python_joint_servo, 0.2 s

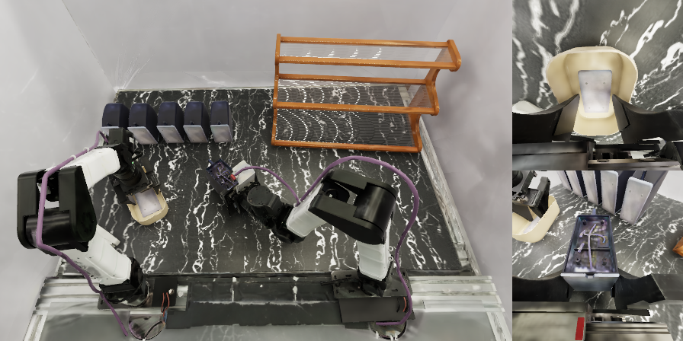R joints 59 110 35 59 18 6, 275 57 56, 74 62 -25, 64 -77 -2, 61. L joints 5 97 53 -34 -6 -22, 290 335 18, 21 12 -97, 47 -88 -1, 67. Camera -139 -20 849, 51 0 -86, -4 -100 -2
right.servo_j([1.030, 1.912, 0.615, 1.031, 0.322, 0.110])
right.gripper.move(0.061)
left.servo_j([0.091, 1.686, 0.931, -0.602, -0.099, -0.376])
left.gripper.move(0.067)

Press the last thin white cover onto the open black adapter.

right.servo_j([1.029, 1.910, 0.618, 1.008, 0.320, 0.106])
right.gripper.move(0.040)
left.servo_j([0.091, 1.689, 0.934, -0.608, -0.097, -0.376])
left.gripper.move(0.040)
